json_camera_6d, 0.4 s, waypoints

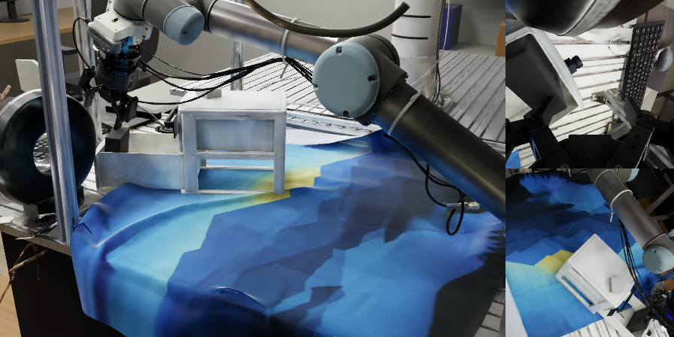R -357 -122 1407, -36 68 63, -80 -57 16, 87. Camera 564, 1 -93 -37
{"arm": {"position": [-0.357, -0.122, 1.407], "rotation": [-0.474, 0.452, -0.756, -0.803, -0.575, 0.160], "gripper": 0.087}}

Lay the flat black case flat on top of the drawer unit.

{"arm": {"position": [-0.355, -0.128, 1.394], "rotation": [-0.364, 0.432, -0.825, -0.836, -0.543, 0.084], "gripper": 0.058}}
